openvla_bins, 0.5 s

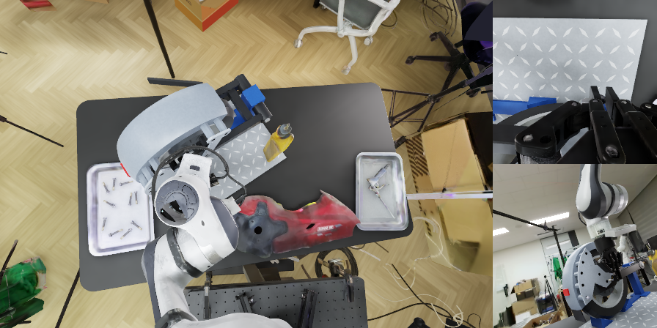R -145 72 703, -9 3 100, -84 53 -9, 13. Camera 904, 13 -17 -98

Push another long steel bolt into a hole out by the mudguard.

126 125 128 128 128 128 0
